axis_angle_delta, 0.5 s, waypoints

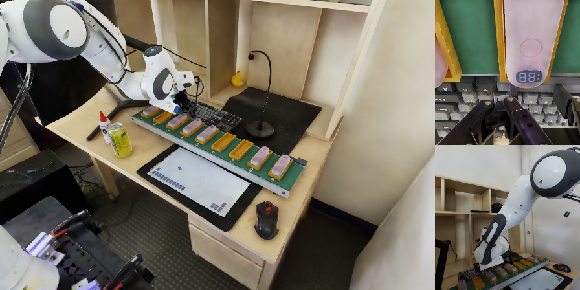R 768 185 42, 40 -2 -91, 4 100 0, 46. Camera 86 -468 632, 62 45 -64, 58 -81 -1

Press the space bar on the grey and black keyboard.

position: 0.6 -0.4 0.1; rotation: 0.24 -0.91 -0.35 1.0
